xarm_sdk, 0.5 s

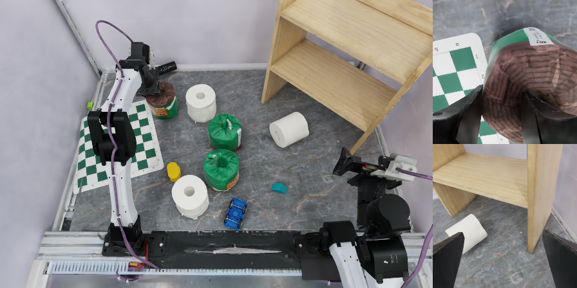R 173 -337 297, 97 -23 5, -22 -97 -10, 89. L 540 297 96, 50 6 -86, 10 -100 -2, 37. Camera -161 11 951, 49 3 -87, 1 -100 -3
right.set_servo_cartesian([172.9, -337.4, 297.2, -61.6, -83.7, -131.3])
right.set_gripper_position(850)
left.set_servo_cartesian([540.3, 296.8, 96.2, -178.9, -30.3, 5.1])
left.set_gripper_position(354)

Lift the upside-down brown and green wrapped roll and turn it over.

right.set_servo_cartesian([191.1, -312.4, 298.5, -70.3, -77.1, -115.9])
left.set_servo_cartesian([538.6, 298.0, 129.7, -179.9, -32.5, 5.4])
left.set_gripper_position(0)
